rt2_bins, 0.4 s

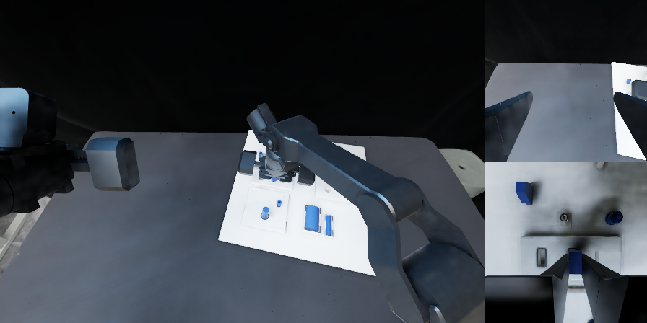R 468 -62 35, 28 -6 -96, -20 -98 0, 9. L 354 241 294, 80 -3 -60, -3 -100 1, 86. Camera 157 14 537, 58 2 -81, 1 -100 -2

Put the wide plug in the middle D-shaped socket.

0 128 128 123 128 128 128 242 128 128 128 128 128 128 0
